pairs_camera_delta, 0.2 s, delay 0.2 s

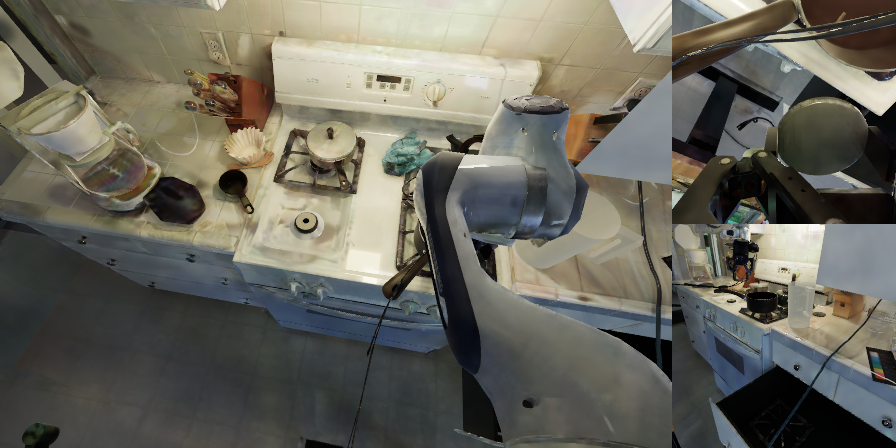R 272 74 633, 10 64 76, 92 -36 18, 66. Camera 804, 0 -47 -89

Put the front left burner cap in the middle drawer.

position x=+50 y=+39 z=-16 rotation rx=+1.2 ry=+0.0 rz=+2.9 grip=-40
